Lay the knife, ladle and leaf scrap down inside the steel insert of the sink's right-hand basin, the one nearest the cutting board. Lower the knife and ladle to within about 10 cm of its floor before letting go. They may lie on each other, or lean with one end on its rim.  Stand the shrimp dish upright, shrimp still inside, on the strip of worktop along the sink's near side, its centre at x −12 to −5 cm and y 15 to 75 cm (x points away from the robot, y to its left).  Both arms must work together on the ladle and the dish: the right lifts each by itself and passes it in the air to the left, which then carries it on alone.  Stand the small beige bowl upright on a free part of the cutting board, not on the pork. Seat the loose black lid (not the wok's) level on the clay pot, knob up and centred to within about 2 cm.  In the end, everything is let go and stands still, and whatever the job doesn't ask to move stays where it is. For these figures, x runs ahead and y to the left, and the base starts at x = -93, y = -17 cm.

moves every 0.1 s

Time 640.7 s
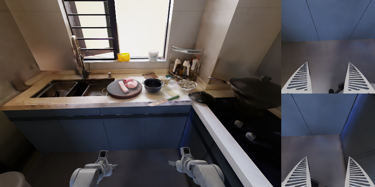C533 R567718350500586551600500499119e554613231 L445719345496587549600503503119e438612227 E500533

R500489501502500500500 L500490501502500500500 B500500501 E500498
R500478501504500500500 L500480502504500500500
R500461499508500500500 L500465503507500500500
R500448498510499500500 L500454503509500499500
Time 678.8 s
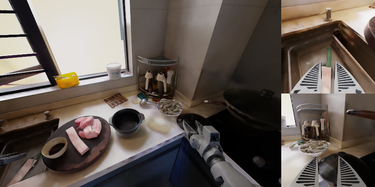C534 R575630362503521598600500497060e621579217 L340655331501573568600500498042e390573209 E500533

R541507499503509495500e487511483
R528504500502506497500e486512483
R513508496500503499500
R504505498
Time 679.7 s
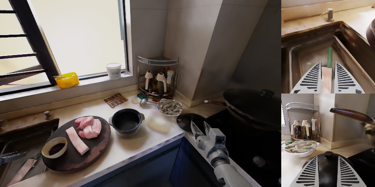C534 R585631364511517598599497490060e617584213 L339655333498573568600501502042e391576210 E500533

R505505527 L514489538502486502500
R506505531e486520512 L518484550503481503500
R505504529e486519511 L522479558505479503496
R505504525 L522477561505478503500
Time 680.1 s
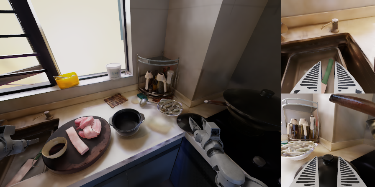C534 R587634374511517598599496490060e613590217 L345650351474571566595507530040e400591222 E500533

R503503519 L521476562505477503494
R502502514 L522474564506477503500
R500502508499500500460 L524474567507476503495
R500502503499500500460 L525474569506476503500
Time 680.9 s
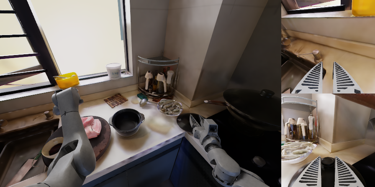C534 R588634379511517598599497490042e611593221 L363635395432563536558517579032e442594287 E500533

L555471541487499498495
L555472529485504497495
R501496499 L555478515482507494500
R502491499 L559480510481508492500
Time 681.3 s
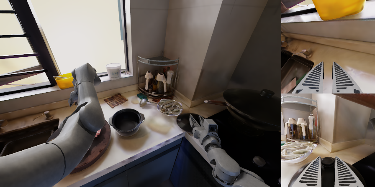C534 R588634379511518598599497490042e612592220 L385628403437575522563532571028e448573307 E500533

R508484495 L562483505484507490500
R514478490 L566484503487505488500
R513481489 L559490500492502488500e515449517
R509485491 L554486507498500489500
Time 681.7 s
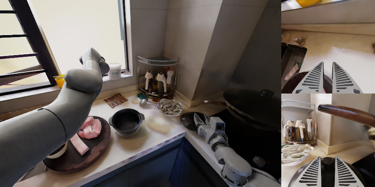C534 R593628376511518598599496489042e617586218 L408628400452587508571533562028e453553315 E500533

R504491495e503494493 L555496499499496486500
R501494498e499500495 L559498493500493484500
R499496500 L555499492501493485500
R499494501 L548501491501493486500
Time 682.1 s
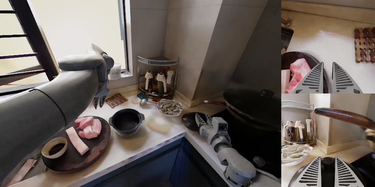C534 R594627374511519598599497489042e618585217 L428630397469595504571520567028e462546316 E500533

R499494501 L542505489500494488500
R499494501 L537504490500495489500
R499496501 L539502492501493488500
R499497501 L545502491501492486500
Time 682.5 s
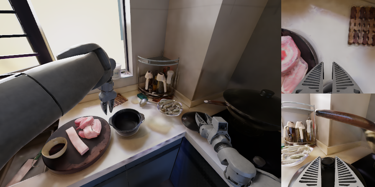C534 R594626375511518598599496489042e618585217 L449636389491600499567507574028e471538314 E500533

R500498501 L536496498502493489500
R500498500 L521497498501495493500
R500498500 L509499498501497497500e504488499
Le502492499
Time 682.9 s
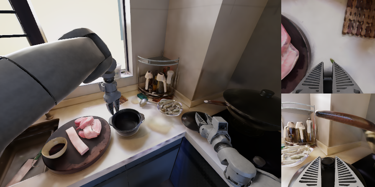C534 R593626375511518598599496490042e618585217 L458636388500600500564500577028e474531314 E500533

L498497502
L498499501
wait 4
L504508501
L509516503
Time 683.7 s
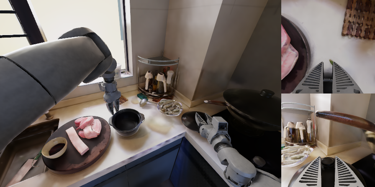C534 R593626375511518598599497490042e618585217 L458637389499600500563500578028e474531314 E500533

L512522504
L513523504
L509520503e492508502
L507516502e492504502
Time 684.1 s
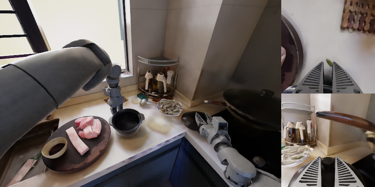C534 R593626375511518598599497490042e618585217 L462646389499600499563501577028e473536314 E500533

L500506506
L500505503
L502505501
L502504502
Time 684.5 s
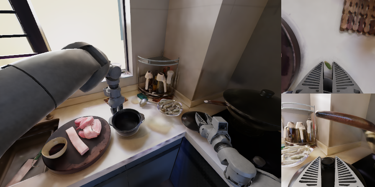C534 R593626375511518598599497490042e618585217 L462647390499600500563500578028e471537314 E500533

L503503502499501500495e493499502
L505502503499500500495e492499502
L500500500500500500500 B500500500
L500500500500500500500
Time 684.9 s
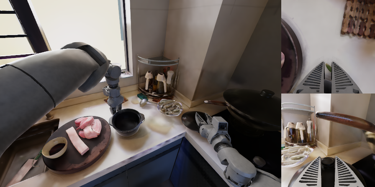C534 R593626375511517598599497490042e618585217 L460647391497600500563502578022e471537315 E500533

L510505495
L506503498
L503501500
L503501500
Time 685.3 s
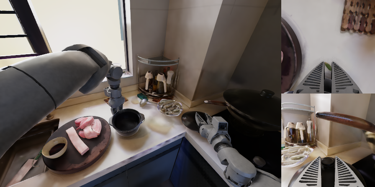C534 R593626375511517598599497490042e618585217 L462648390497600499564503577022e471538314 E500533

L503501500
L505501500
L506500499
L507500500
L507500501
L506500503
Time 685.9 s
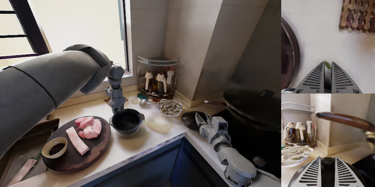C534 R593626375511517598599497490042e618585217 L464648390498600499564502577022e471538314 E500533

L503501504e493498502
L502501504e492498503
L500500506
L498501503
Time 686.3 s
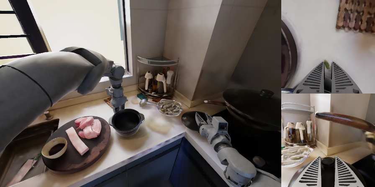C534 R593625375511517598599497490042e618585217 L465648392498600499564502577022e469538315 E500533

hold
hold
hold
L499500500500500500495
L499500500500500500495
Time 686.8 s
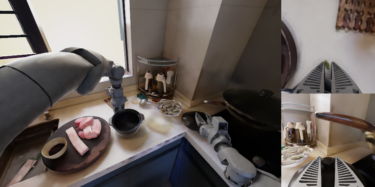C534 R593625375511517598599497490042e618585217 L465648392498600499564502577019e469539315 E500533

L499500500500500500495
L500500500500500500495
L500500500500500500495
L501500501500500500495
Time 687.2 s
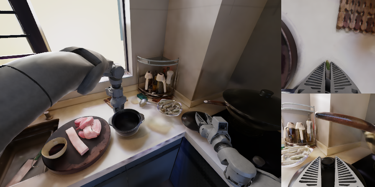C534 R593625375511517598599497490042e618585217 L465648392498600499563502577012e469538315 E500533

L500501501500500500495
L500501500500500500495
L500501500500500500495
L500500500500500500495
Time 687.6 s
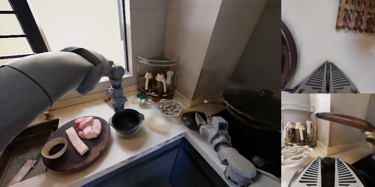C534 R593625375511517598599497490042e618585217 L465648392498600499563502577007e469538315 E500533

L500500500500500500495
L500500500500500500495
L499501500500500500509
L499501501
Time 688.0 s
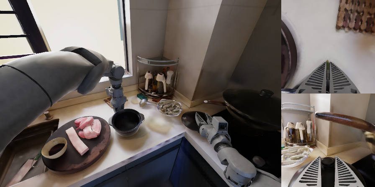C534 R593625375511517598599497490042e618585217 L465648392498600499563502577007e469538315 E500533

hold
hold
hold
hold
L499496500
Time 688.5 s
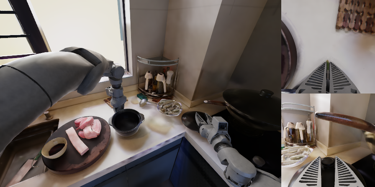C534 R593625375511517598599497490042e618585217 L465648392498600499564502577007e469538315 E500533

L498492500
L490485498
L482481495
L482480496
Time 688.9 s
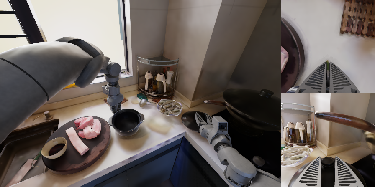C534 R593625375511517598599497490042e618585217 L459643390498600499563502577007e469532315 E500533

L486483497
L493490499
L499496500e497491501
Le497494501
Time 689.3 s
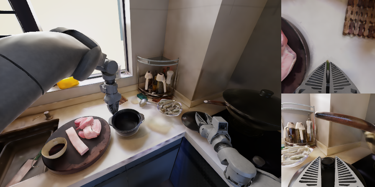C534 R593625375511517598599497490042e618585217 L457640389498600498564503577007e469528315 E500533

L499497504
L500498503
L500499502
L501500502
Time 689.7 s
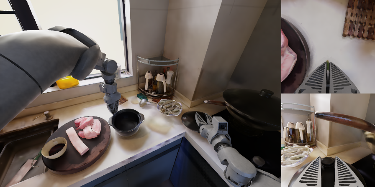C534 R593625375511517598599497490042e618585217 L456639389498600499564502577007e469527315 E500533

L501500502
L502500501
hold
hold
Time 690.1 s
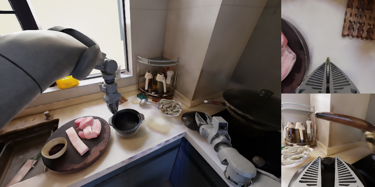C534 R593625375511517598599497490042e618585217 L457639390498600499563502577006e469527315 E500533

hold
L500503499500501500514
L500505499500501500506
L499510498500501500507
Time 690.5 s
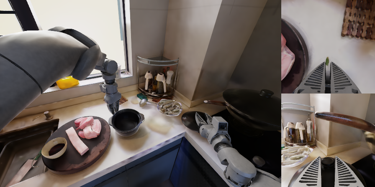C534 R593625375511517598599497490042e618585217 L457640390498600500564501577015e469528315 E500533

L498513498
L499514497499502500500
L499513499
L499511499e495500502
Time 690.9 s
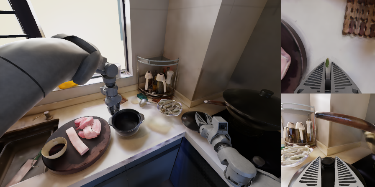C534 R593625375511517598599497490042e618585217 L458645389498600499566502576017e468531316 E500533

L498509499e495497502
L496503505
L497502503
L500504500
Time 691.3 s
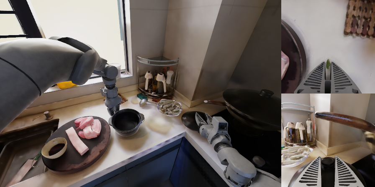C534 R593626375511517598599497490042e618585217 L457647389498600499565502576017e466531316 E500533

L500503500
L500503500501500499496
L500503500
L498501499
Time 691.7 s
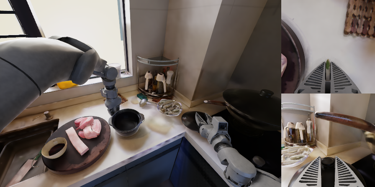C534 R593626375511517598599497490042e618585217 L457648389500600500565500576014e467530316 E500533

hold
L498501500
L498501499
L499501499499500501495
L500501500499500500495
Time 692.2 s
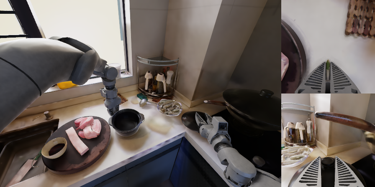C534 R593626375511517598599497490042e618585217 L456648389498600499565501576011e467531316 E500533

L502501501500500500495
L502501500500500500495
L501501500500500500495
L500501500500500500509
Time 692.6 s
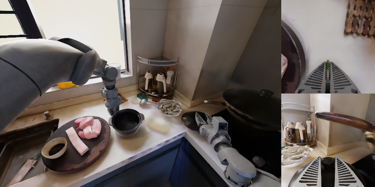C534 R593626375511517598599497490042e618585217 L457648389499600500565501576011e466531316 E500533

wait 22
L500500500
hold
hold
hold
hold
hold
hold
hold
hold
hold
hold
L499494500
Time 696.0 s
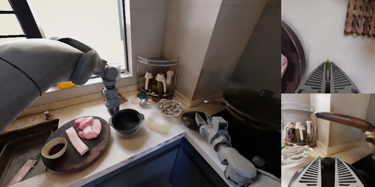C534 R593626375511517598599497490042e618585217 L457648389499600500565501576011e467531316 E500533

L498488500
L495482501
L492480501
L493487501
